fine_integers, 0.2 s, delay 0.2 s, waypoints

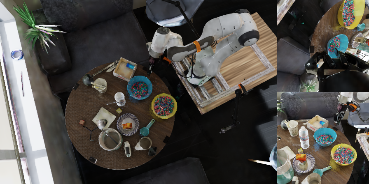R 396 -105 122, 31 24 -92, 69 61 39, 38. Camera 724 316 1455, -14 -24 -96, -88 47 1
39587,-10524,12188,11967,26543,5221,3818

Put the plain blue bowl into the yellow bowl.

41306,-11019,11051,13543,25414,5801,3810
